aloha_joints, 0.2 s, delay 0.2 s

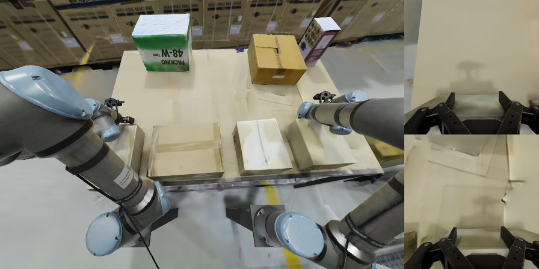R joints -113 -128 -103 -24 98 -26, 583 -660 120, 30 2 -95, 5 -100 0, 88. L joints -54 -118 -124 -13 81 31, 545 481 111, 30 2 -96, 5 -100 0, 87. Camera 82 -1 905, 44 0 -90, 0 -100 0
[-0.948, -2.064, -2.172, -0.222, 1.418, 0.546, 1.00, -1.978, -2.228, -1.800, -0.416, 1.705, -0.445, 1.00]

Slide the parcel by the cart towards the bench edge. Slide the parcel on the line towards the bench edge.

[-0.943, -2.038, -2.186, -0.239, 1.417, 0.550, 1.00, -1.979, -2.210, -1.808, -0.431, 1.705, -0.446, 1.00]
